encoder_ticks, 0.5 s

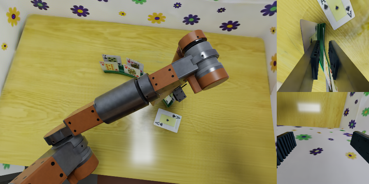R joints -9 121 129 -115 98 -132 18, 381 -362 429, 29 1 -96, 96 1 29, 88. L joints -134 -114 148 -71 -28 112 75, 456 -30 93, -1 0 -100, -59 81 0, 13. Camera 282 67 664, 29 -1 -96, -1 -100 1
1946,3421,3518,734,3165,541,2252,88,524,746,3731,1245,1731,3317,2907,13

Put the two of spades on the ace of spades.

1946,3421,3518,734,3165,541,2252,88,520,743,3730,1260,1731,3310,2911,2
